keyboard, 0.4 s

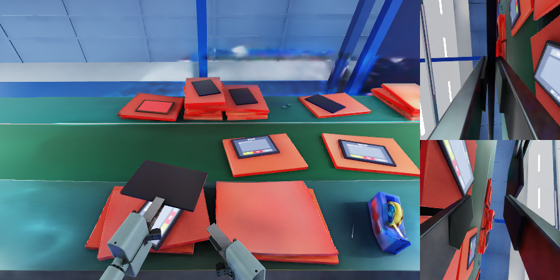R 8 588 271, -57 16 81, -12 -99 12, 39. L -159 540 342, 30 8 95, -4 100 -8, 9. Base. Camera 807, 0 64 77, 100 1 0

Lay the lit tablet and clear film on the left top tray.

R> d24 f1 w1 i1 e2 x1 L> d21 f9 w2 k1 e2 x9
